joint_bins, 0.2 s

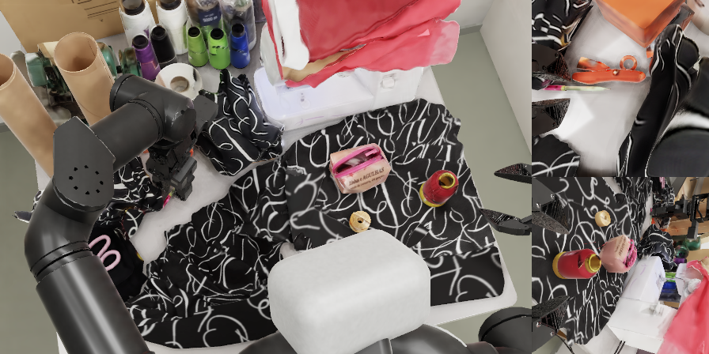R joints 24 -32 -36 -105 -15 11 79, 350 -373 124, 50 73 -47, 82 -57 0, 78. L joints -99 25 -127 -71 117 63 14, 466 229 16, -1 12 -99, -61 -79 -9, 20. Camera -12 96 1305, 35 -5 -93, -13 -99 0

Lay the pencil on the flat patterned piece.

128 128 128 128 128 128 128 214 130 126 127 132 126 128 123 0
